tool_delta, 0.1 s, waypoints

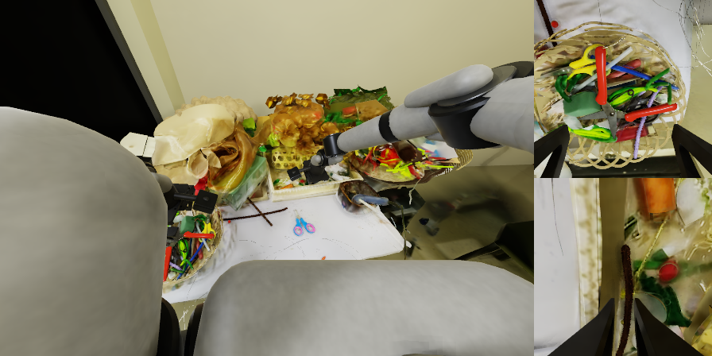R 181 527 481, -2 99 14, -26 -14 95, 16. L -219 389 219, 1 100 -1, -4 -1 -100, 83. Base. Camera 574, 0 72 69, 100 0 0

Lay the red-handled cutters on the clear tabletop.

R501499475499496503501 L499499504501500499493 B500500501
